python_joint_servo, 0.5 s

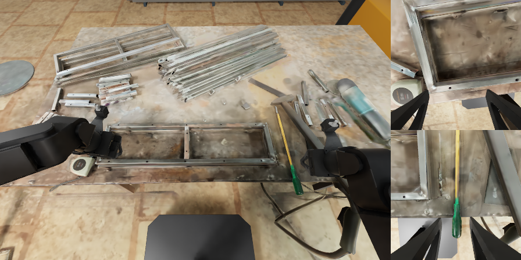R joints 16 27 -2 -120 -25 -11 82, 390 -310 111, 35 1 -94, 1 -100 0, 37. L joints 36 -59 -73 112 73 44 -56, 436 297 90, 13 -3 -99, -13 -99 2, 77. Torso joints 0. Base. Camera 219 24 592, 50 0 -87, 0 -100 0
right.servo_j([0.271, 0.472, -0.028, -2.090, -0.436, -0.194, 1.423])
right.gripper.move(0.037)
left.servo_j([0.621, -1.033, -1.279, 1.951, 1.271, 0.765, -0.973])
left.gripper.move(0.077)
torso.move(0.000)
base.move(0.000, 0.000, 0.000)

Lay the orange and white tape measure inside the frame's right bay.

right.gripper.move(0.038)
left.servo_j([0.525, -1.194, -1.192, 1.916, 1.317, 0.546, -0.878])
left.gripper.move(0.078)
